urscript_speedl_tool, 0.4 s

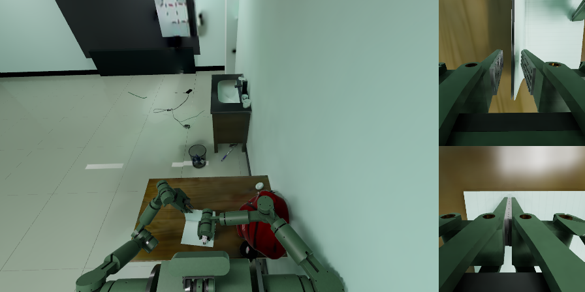R -122 1248 341, -12 98 -13, -99 -10 11, 0. L -212 1123 501, 29 96 5, -10 8 -99, 24. Camera 1267, -2 72 69, 100 2 0

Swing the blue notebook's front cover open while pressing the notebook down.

speedl(in_tool([0.000, 0.000, 0.000, 0.00, 0.00, 0.00]), a=5) # right
rq_move(255) # right
speedl(in_tool([-0.026, -0.125, 0.104, -0.06, 0.00, -0.01]), a=5) # left
rq_move(122) # left
